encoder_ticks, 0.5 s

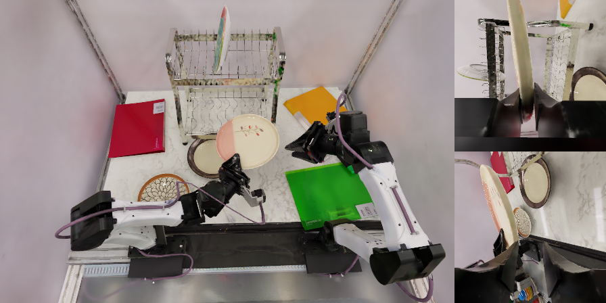R joints 7 59 65 -50 -30 49, 236 -162 283, 55 58 -60, -21 -60 -77, 35. L joints -73 68 30 33 -35 80, 221 15 252, 78 -61 -8, -14 -5 -99, 12. Camera -185 47 970, 52 0 -85, -2 -100 -1
2125,2714,2784,1479,1711,2611,35,1215,2816,2387,2425,1651,2963,12

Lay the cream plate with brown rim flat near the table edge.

2095,2715,2574,1751,1710,2664,35,1222,2758,2420,2366,1638,2925,0
